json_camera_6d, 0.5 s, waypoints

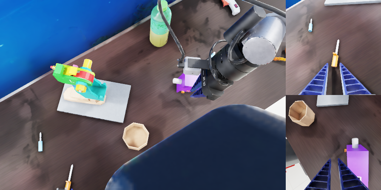R 150 -7 823, -48 41 78, 5 -87 49, 18. L -225 286 804, -18 -49 85, 98 -1 20, 29. Camera 878, 0 -29 -96
{"right": {"position": [0.150, -0.007, 0.823], "rotation": [-0.877, -0.272, -0.396, 0.048, -0.869, 0.492], "gripper": 0.018}, "left": {"position": [-0.225, 0.286, 0.804], "rotation": [0.093, -0.871, -0.482, 0.980, -0.007, 0.201], "gripper": 0.029}}

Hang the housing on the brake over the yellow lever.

{"right": {"position": [0.150, -0.007, 0.823], "rotation": [-0.877, -0.272, -0.396, 0.048, -0.870, 0.491], "gripper": 0.019}, "left": {"position": [-0.226, 0.280, 0.814], "rotation": [0.092, -0.871, -0.483, 0.980, -0.008, 0.201], "gripper": 0.000}}
